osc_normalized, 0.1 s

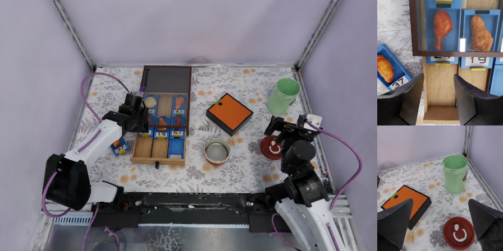R 226 -318 291, 98 -22 -3, -22 -97 -10, 87. L 299 231 118, 56 -1 -83, -2 -100 0, 47. Camera -174 -3 966, 49 3 -87, 1 -100 -2

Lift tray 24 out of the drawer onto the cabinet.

[0.000, 0.000, 0.000, 0.000, 0.000, 0.000, -1.00, -0.001, -0.003, -0.018, 0.000, 0.000, 0.000, -0.10]
